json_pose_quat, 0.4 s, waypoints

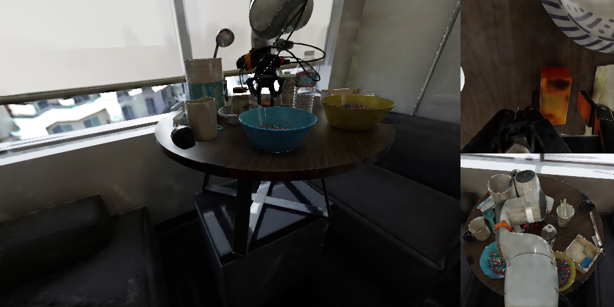R 708 -8 30, 6 -13 -99, 89 45 -1, 42. Camera 203 501 202, 73 -49 -47, -58 -82 -6
{"arm": {"position": [0.708, -0.008, 0.030], "rotation": [0.059, 0.521, 0.851, -0.039], "gripper": 0.042}}

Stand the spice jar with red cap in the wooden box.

{"arm": {"position": [0.701, 0.002, 0.072], "rotation": [0.052, 0.533, 0.844, -0.037]}}
